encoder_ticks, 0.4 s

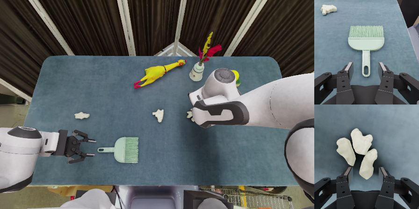R joints -19 22 21 -140 -23 160 -136, 475 -206 20, 0 0 -100, 92 39 0, 48. L joints 6 -1 33 -166 -46 125 120, 235 290 71, 6 -72 -70, -100 -9 0, 46. Camera 154 4 835, 38 2 -93, 7 -100 1
1831,2299,2285,454,1789,3863,500,48,2121,2041,2418,162,1521,3470,3411,46

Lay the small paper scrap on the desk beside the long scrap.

1831,2297,2286,452,1791,3858,500,8,2121,2041,2418,162,1521,3470,3411,46
